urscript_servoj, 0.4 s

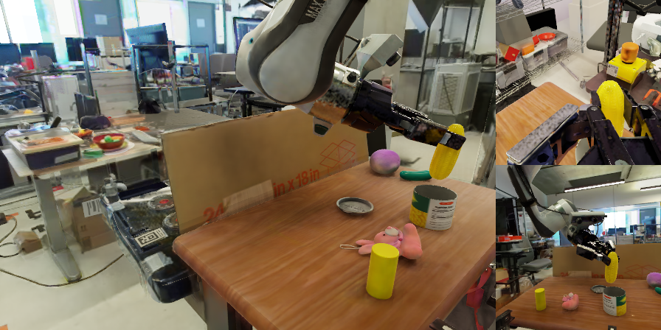R joints 25 48 -21 -92 -26 83 -32, 474 -111 151, -65 -67 -36, -71 70 -2, 27. Camera 264 424 285, 77 -55 -33, -59 -81 -2
servoj([0.4280, 0.8416, -0.3716, -1.6130, -0.4526, 1.4450, -0.5594])
rq_move(177)

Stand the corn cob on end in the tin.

servoj([0.4115, 0.9086, -0.3710, -1.5486, -0.4561, 1.4154, -0.5932])
rq_move(255)
